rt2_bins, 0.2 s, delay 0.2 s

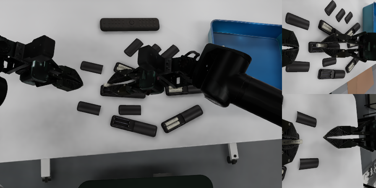R 466 169 42, 10 76 -64, 99 -14 -1, 10. L 466 262 53, -6 -73 -68, -100 8 0, 0. Camera 161 220 872, 31 -16 -94, -6 -99 14

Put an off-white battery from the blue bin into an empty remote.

0 128 128 122 128 128 128 255 128 128 128 128 128 128 255
